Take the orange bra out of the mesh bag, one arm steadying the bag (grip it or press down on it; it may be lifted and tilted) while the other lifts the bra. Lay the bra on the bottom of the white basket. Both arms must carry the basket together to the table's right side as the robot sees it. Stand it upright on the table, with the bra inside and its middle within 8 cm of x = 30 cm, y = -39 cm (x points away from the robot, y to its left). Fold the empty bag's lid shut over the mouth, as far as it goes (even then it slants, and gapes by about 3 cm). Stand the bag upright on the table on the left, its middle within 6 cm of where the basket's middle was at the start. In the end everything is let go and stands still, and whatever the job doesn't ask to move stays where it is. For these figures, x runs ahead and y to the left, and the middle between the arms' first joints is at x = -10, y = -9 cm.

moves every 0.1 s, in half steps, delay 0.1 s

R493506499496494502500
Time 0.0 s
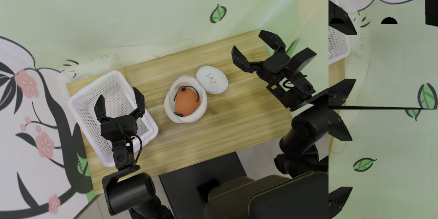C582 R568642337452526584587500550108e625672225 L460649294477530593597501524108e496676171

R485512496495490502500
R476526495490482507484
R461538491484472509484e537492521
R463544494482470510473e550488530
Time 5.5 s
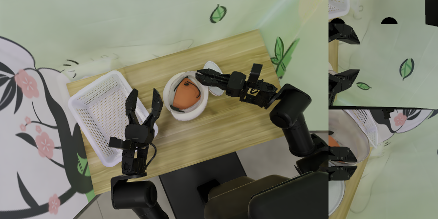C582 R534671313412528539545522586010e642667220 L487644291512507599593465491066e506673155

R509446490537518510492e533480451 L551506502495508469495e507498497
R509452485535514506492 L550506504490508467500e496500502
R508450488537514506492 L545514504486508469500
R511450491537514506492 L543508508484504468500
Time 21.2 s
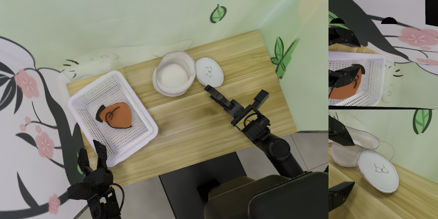C582 R549693302442547567549585483090e638661190 L427675242455549575582490556054e504655125

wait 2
R496502515
R492504532500502500500
R488502558500506500500
R484502573500506500500e497532582
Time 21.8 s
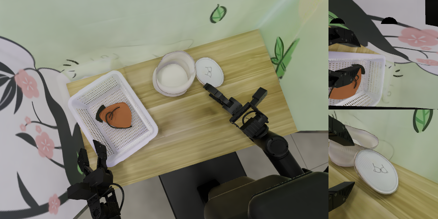C582 R548695307444548567550585481090e637664196 L426676242455549575582490557054e504655125

R484492574504504498500e510528592
R485486565507502495500
R493452534513496490500
R506422508516492482500e539496550
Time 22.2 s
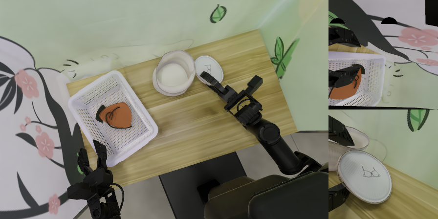C582 R546694318446548569552584482090e636668208 L426676242455549575582490556054e504655125

R491410493522490475493e539496559
R469410489527486471493
R446418480528482468492
R436420482529482466495
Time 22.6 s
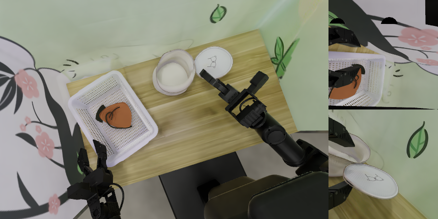C582 R544679317451549572569572498085e639669218 L426676242455549575582490556054e504655125

R418444481527482466500
R406464484525484467500
R399484479521484467500
R397486479521484469500e422500571
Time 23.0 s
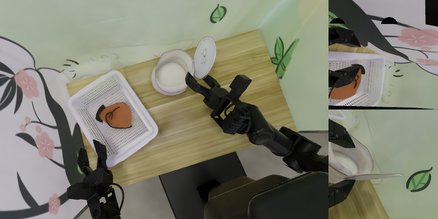C582 R529671313456549576585549518081e629671231 L426676242455549575582490556054e504655125

R423470473518484477500e445494563
R445450465513482485500
R468432457507480495500
R481422452503480501500
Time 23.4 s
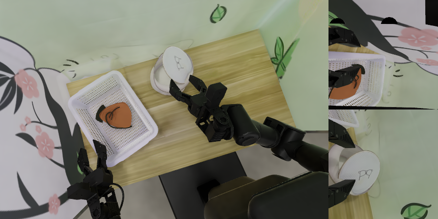C582 R515666306455548575589532532081e618670242 L426676242455549575582490556054e504655125

R443442470500476504489
R398468486498472505489
R378486496499470503482
R371492495499468503487e438466568
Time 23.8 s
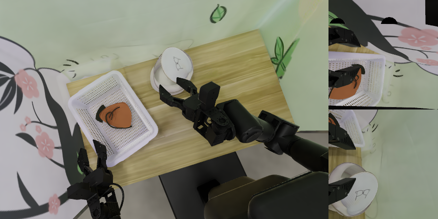C582 R500658299441549564581534548071e609668248 L426676242455549575582490556054e504655125

R383514497496478500485e443466560
R396530497495486498490
R414564487492496497491
R432586490491508495495
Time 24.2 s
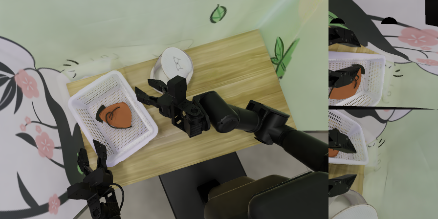C582 R476665298433551554573536557054e597663257 L426676242455549575582490556054e504655125

R464562487494506496500e479490507 Le502498499
R480534489495502498500e493486525
R484526503499504498500
R487520499
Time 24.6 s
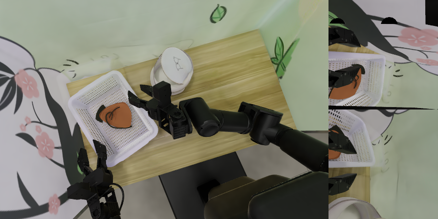C582 R470675297436555554576537553052e593662257 L426675242455549575582490556054e504655125

R491504495e497494508
R497496499e500494511
R500496504
hold
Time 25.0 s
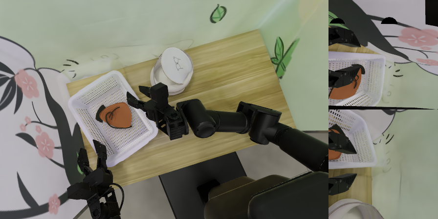C582 R469677296437555554577537552052e592661257 L426676242455549575582490556054e504655125

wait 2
R495510498 L501514502
R491524493 L503526503
R485540485e494494507 L511544504
R479550481e493492509 L511554504e510492493
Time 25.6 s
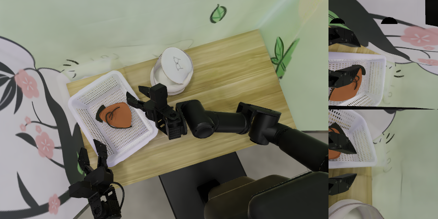C582 R468680296436555554577537552052e592661257 L426678242454548575582491556054e505654125

R488532492e495490513 L512540501e508492492
R492528492 L509536500
R488530492 L505538502
R491532489499498498460 L508538503499502498460
